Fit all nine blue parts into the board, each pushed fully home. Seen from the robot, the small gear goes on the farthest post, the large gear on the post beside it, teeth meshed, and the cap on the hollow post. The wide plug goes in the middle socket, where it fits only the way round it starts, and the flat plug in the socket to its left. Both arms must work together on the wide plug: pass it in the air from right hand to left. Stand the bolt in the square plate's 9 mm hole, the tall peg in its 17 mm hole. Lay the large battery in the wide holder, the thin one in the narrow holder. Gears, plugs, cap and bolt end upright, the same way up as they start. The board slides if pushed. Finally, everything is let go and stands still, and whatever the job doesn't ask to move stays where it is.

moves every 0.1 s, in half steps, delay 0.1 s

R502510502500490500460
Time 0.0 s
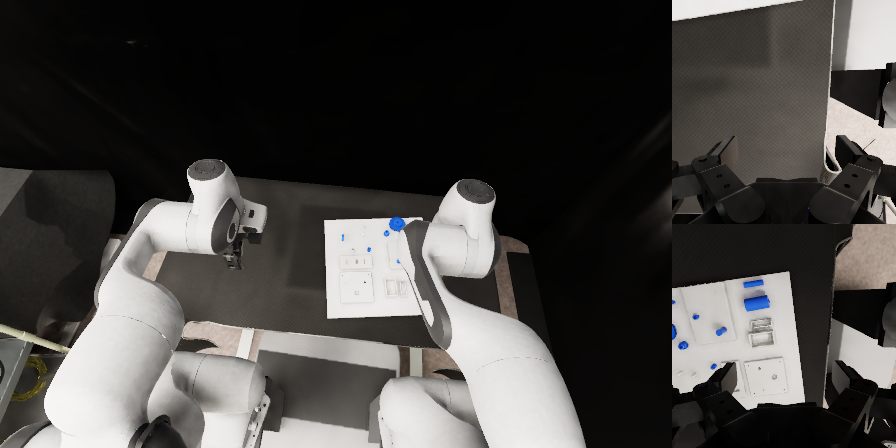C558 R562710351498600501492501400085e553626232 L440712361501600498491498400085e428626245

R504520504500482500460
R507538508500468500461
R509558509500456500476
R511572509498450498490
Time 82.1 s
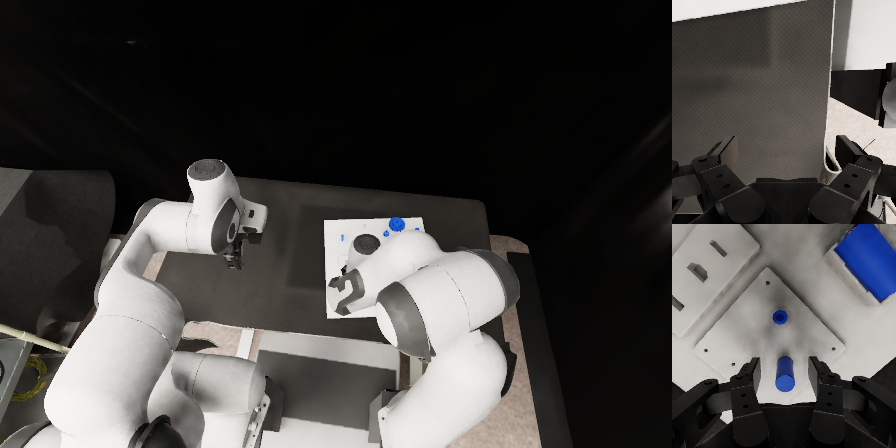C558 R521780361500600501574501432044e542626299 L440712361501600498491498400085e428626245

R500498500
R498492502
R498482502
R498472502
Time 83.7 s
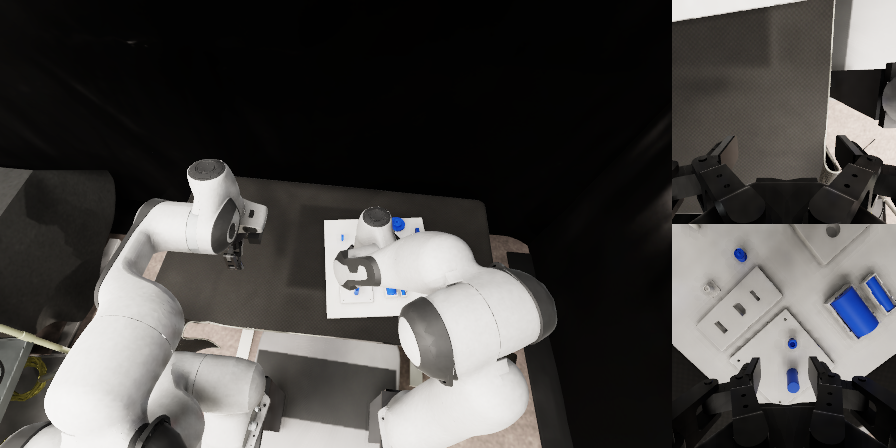C558 R526763375499600502579502439044e549622291 L440712361501600498491498400085e428626245

R519536619496490498500
R517542615496490498500
R514544607496492500500
R509544596496492500500
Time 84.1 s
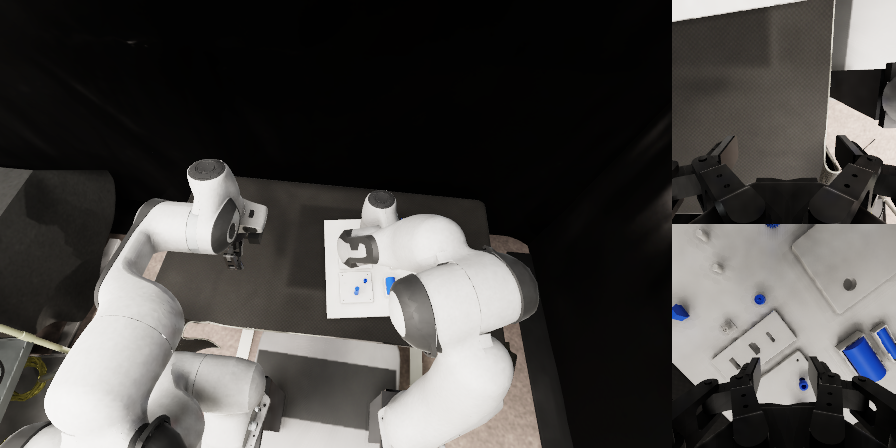C558 R531765389500600502583501444044e547626300 L440712361501600498491498400085e428626245

R501540570
R496542556
R492544547
R491544543
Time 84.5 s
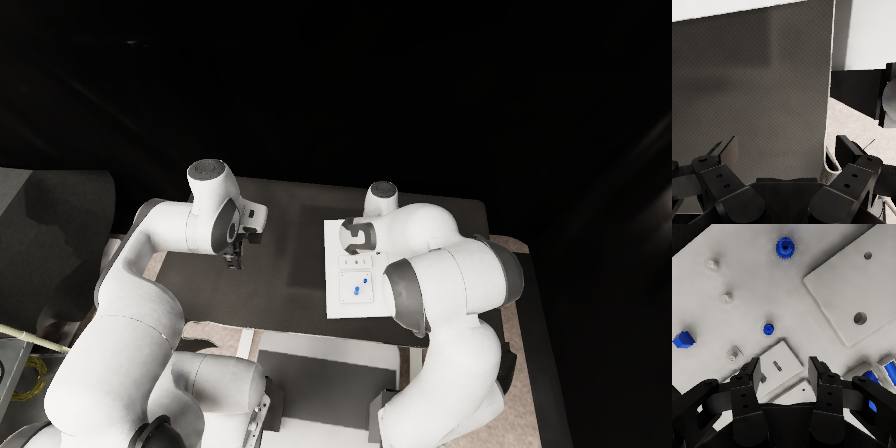C558 R533768396501600501585500447044e545630307 L440712361501600498491498400085e428626245

R491544541
R491542539
R491540537
R489540535
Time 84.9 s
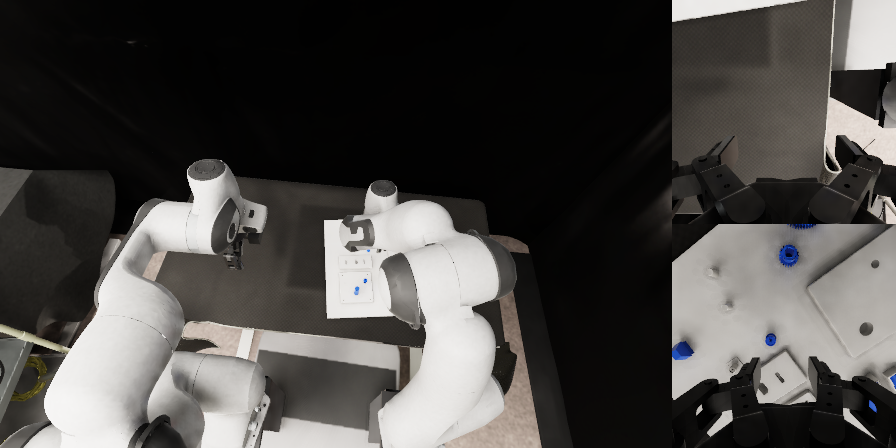C558 R534771398501600500585499447044e545632311 L440712361501600498491498400085e428626245

R489540533
R488540531
R486536529
R486530527
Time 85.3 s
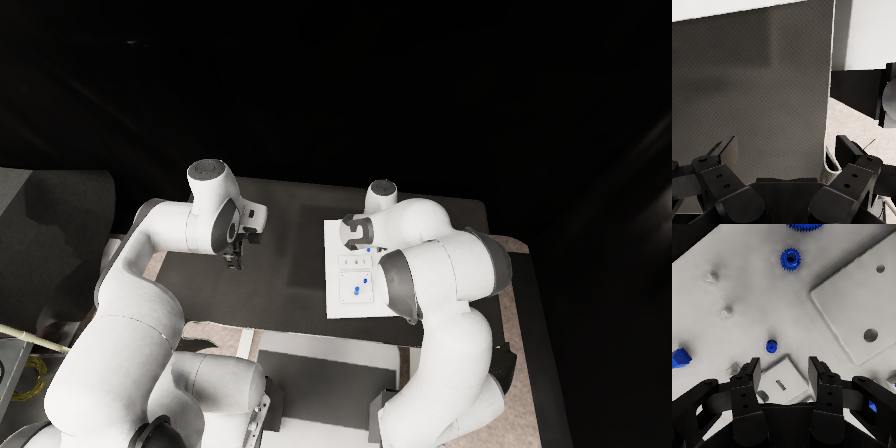C558 R535773400502600500585499447044e544633313 L440712361501600498491498400085e428626245

R486526525
R486524525
R486524523
R486524523
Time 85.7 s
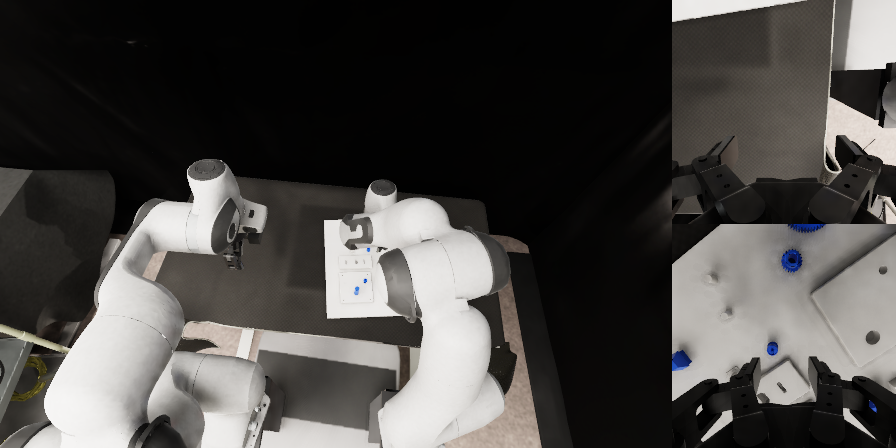C558 R534773400501600500585499447044e544634314 L440712361501600498491498400085e428626245

R490524521
R493520517
R497514510
R500504504
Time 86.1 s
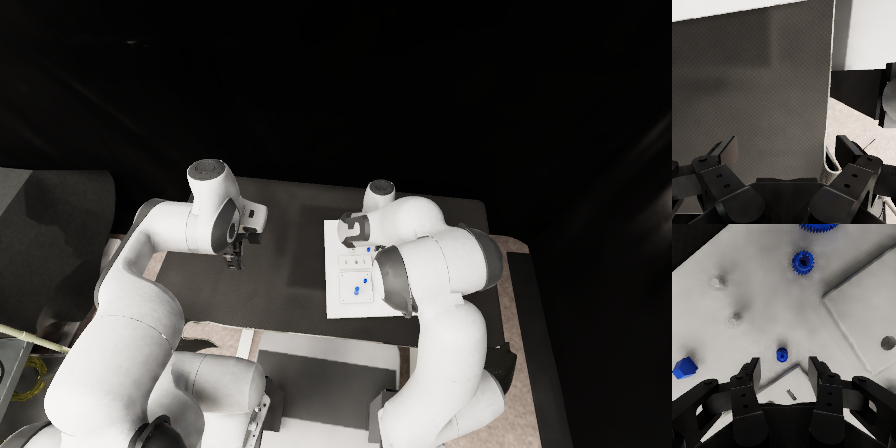C558 R533777403500600500584500446044e543636316 L440712361501600498491498400085e428626245

R500496500
R500490496
R500490496
R500490494
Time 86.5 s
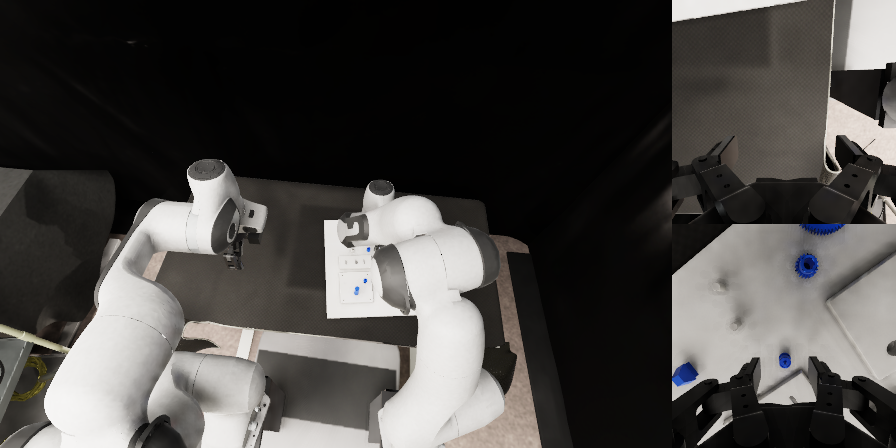C558 R533777404500600500584500446044e543637317 L440712361501600498491498400085e428626245

R500492494
R500492494
R501492492
R501494492
R501498490
R503500488
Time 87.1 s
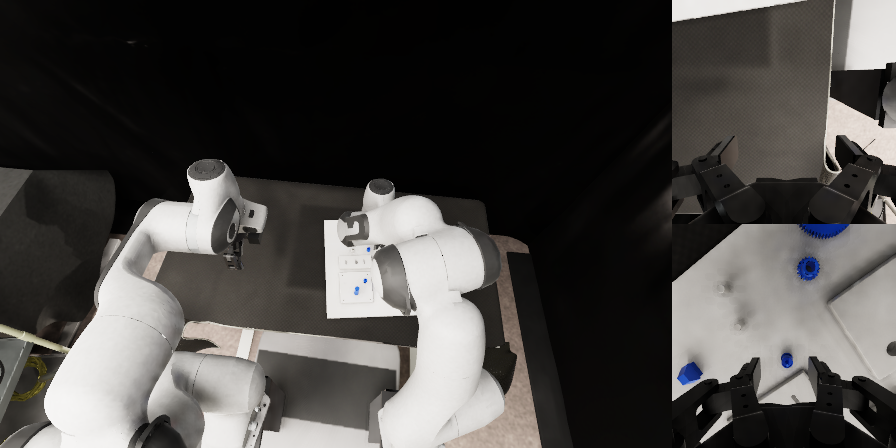C558 R533776404500600501584500446044e543636317 L440712361501600498491498400085e428626245

R503502490
R501500492
hold
hold
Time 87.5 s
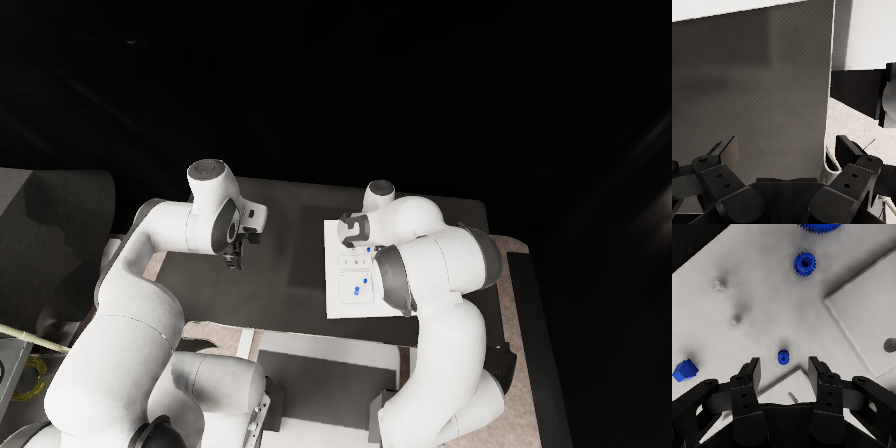C558 R533776403500600500584500446044e543636316 L440712361501600498491498400085e428626245

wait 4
R500510500
R498518500
R498522500
R498526502
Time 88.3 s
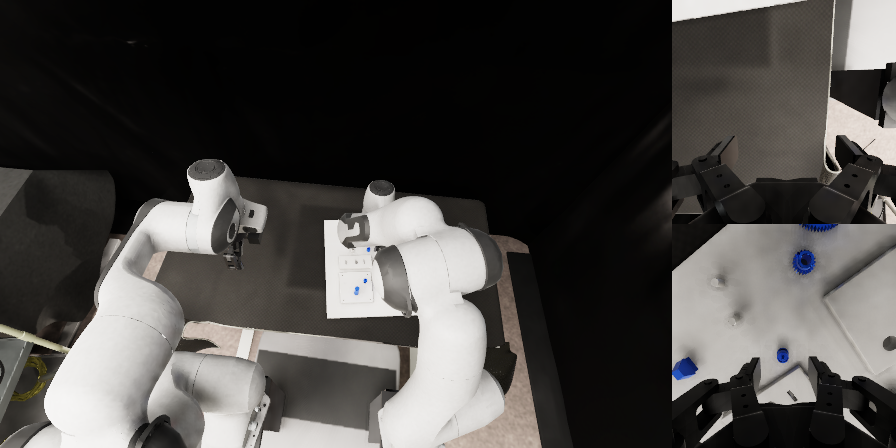C558 R533776402500600500584500446044e543636316 L440712361501600498491498400085e428626245

R500530506
R501530510
R501534512
R501536514
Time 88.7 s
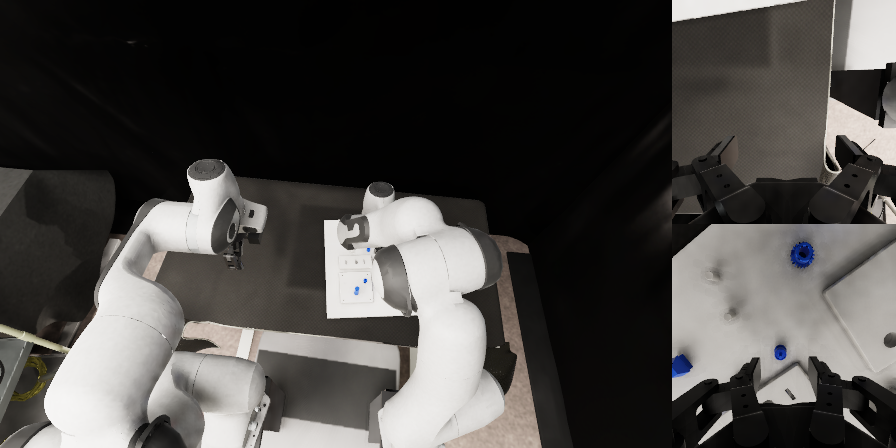C558 R533778401500600499584499446044e543636317 L440712361501600498491498400085e428626245

R499534514
R499530514
R499524514
R499520516
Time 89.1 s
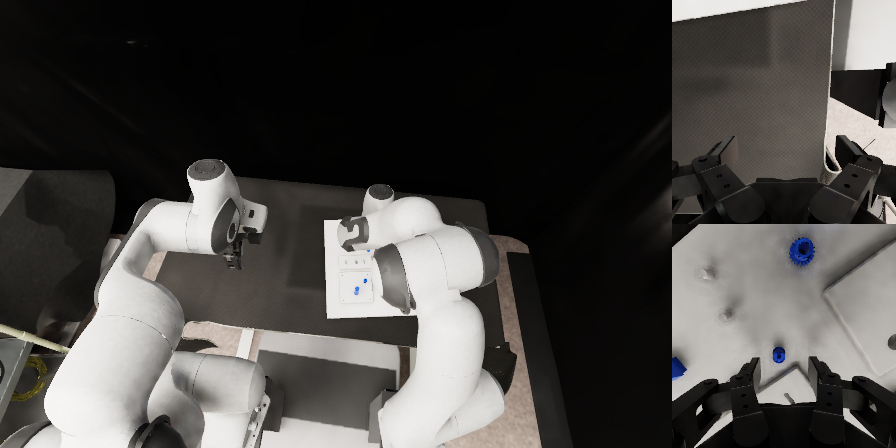C558 R533780401500600499584499446044e543637318 L440712361501600498491498400085e428626245

R499518516
R497518516
R499516514
R499514512
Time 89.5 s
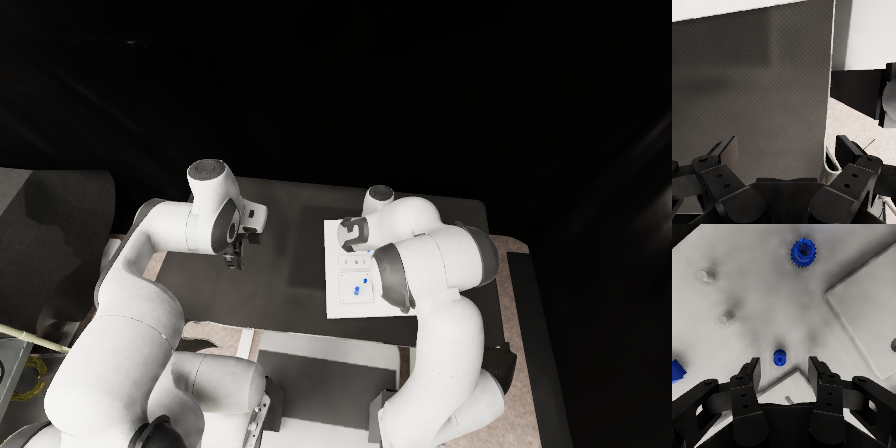C558 R533781401500600500584500446044e542638319 L440712361501600498491498400085e428626245

R499508512
R497502510
R499498508
R498496504
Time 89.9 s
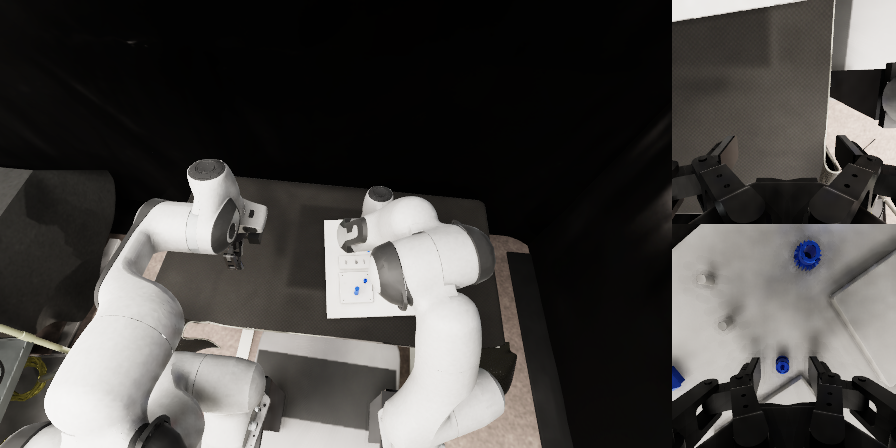C558 R533783403500600500584500446044e542639320 L440712361501600498491498400085e428626245

R500496500
R500498496
R500498494
R500498494
R502498494
R502498494
R502498496
R502498496
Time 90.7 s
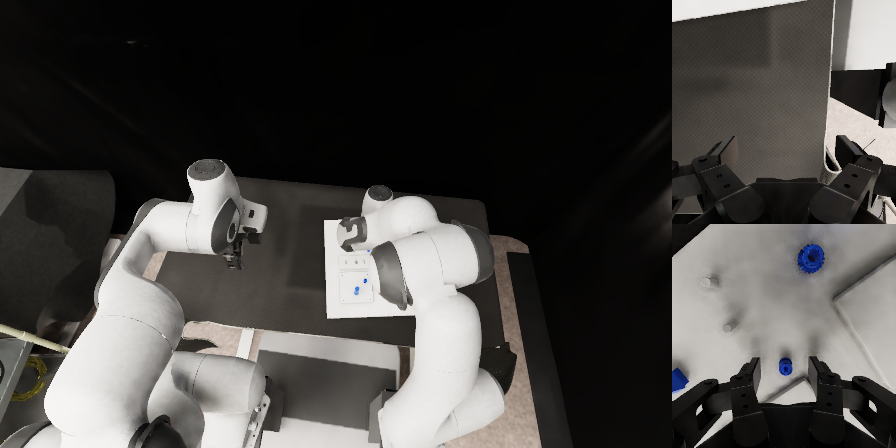C558 R533783403500600500584500446044e542639320 L440712361501600498491498400085e428626245

R500498498
hold
R500498498500500500460
R500498498500500500460
R500498498500500500460
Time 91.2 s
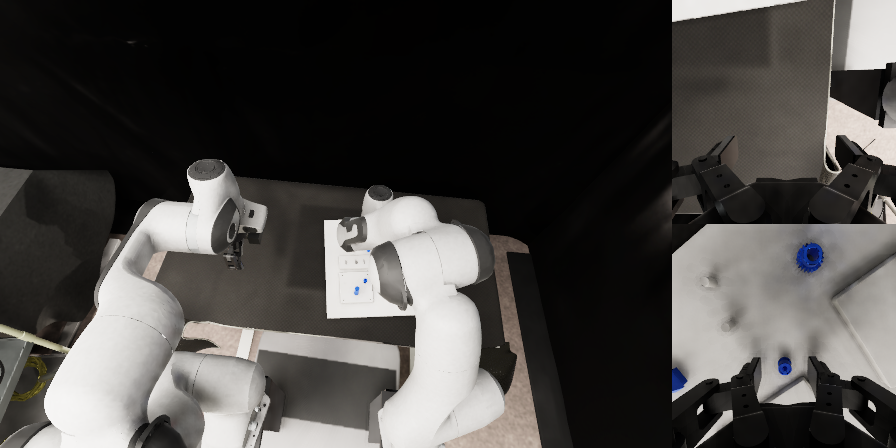C558 R533783403500600500584500446028e542639320 L440712361501600498491498400085e428626245

R500498498500500500472
R500498498500500500487
R500498498500500500489
R500498498500500500489
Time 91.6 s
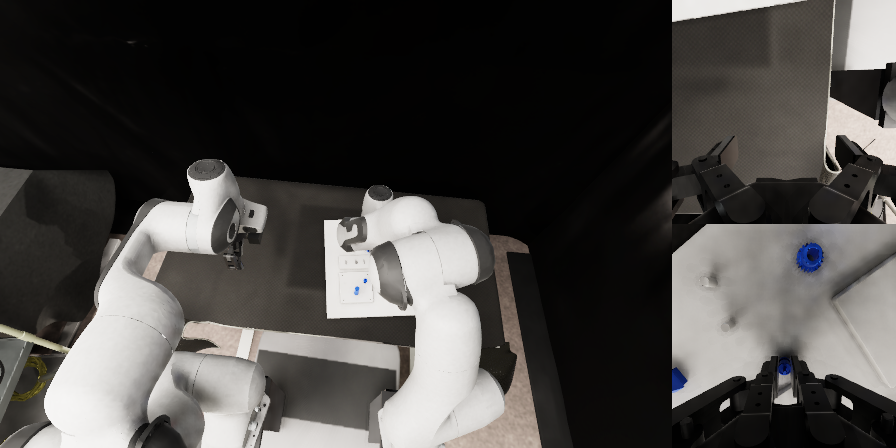C558 R532782403500600500584500446011e542639320 L440712361501600498491498400085e428626245

R500498498500500500489
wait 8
R502496498
R502492498
R502484498
R502478498
R496466494504512502490
R489458491508524503490
R477456484513538507490
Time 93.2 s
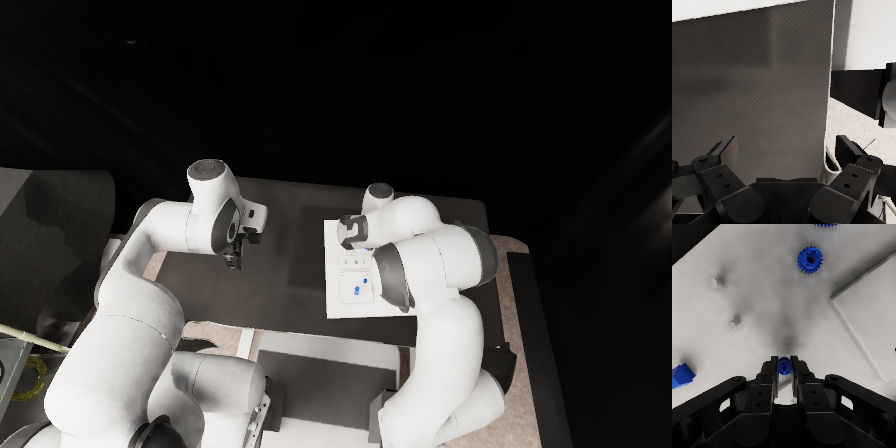C558 R532778403499600501582501443011e543637317 L440712361501600498491498400085e428626245

R464458479517546509490
R452470474519548509490
R448482470519548507490
R462492477514534505490
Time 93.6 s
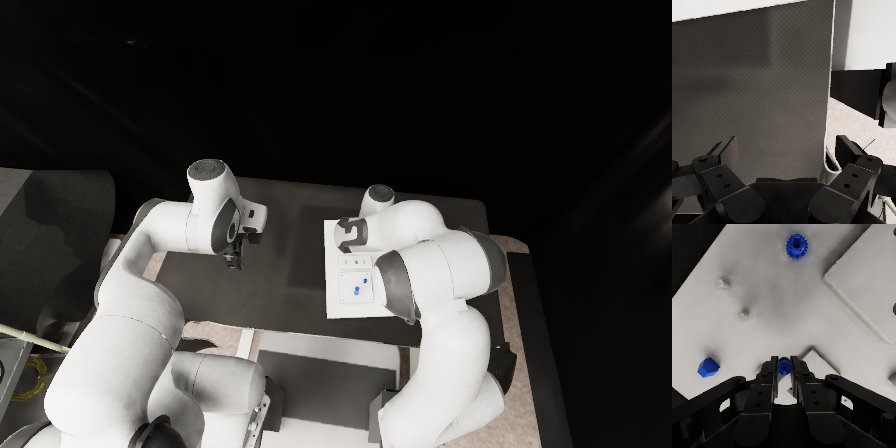C558 R526773400495600509568510427011e542633312 L440712361501600498491498400085e428626245

R468498480512530503490
R477500488512530503490
R486500495510524501490
R488508497508516501490
